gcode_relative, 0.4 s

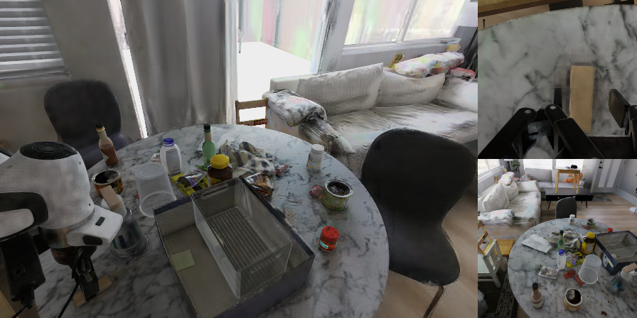R 268 -79 33, -16 3 -99, 20 98 0, 52. Camera 222 -515 583, 68 46 -57, 57 -82 1

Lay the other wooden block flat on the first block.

G91 G1 X-0.4 Y-0.5 Z-9.4 A0.1 B-0.1 C0.4 S52.3
